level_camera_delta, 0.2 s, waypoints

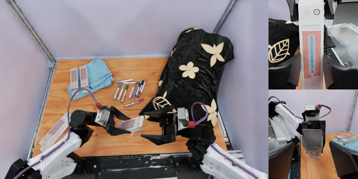R 50 566 165, -93 -36 11, 11 2 99, 81. L -15 634 176, 98 -12 -16, -16 1 -99, 48. Camera 902, 1 87 49, 100 -1 0

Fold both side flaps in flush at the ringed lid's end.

R498490505501504508487 L502496501497498498489
